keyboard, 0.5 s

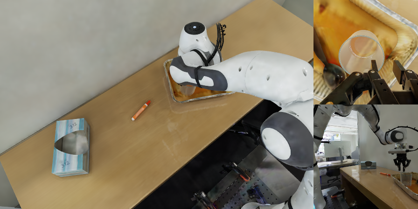R 135 858 573, 2 100 4, -75 4 -66, 34. Camera 974, 1 89 46, 100 -1 0

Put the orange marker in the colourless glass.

> a43 f1 s29 q17 l8 z8
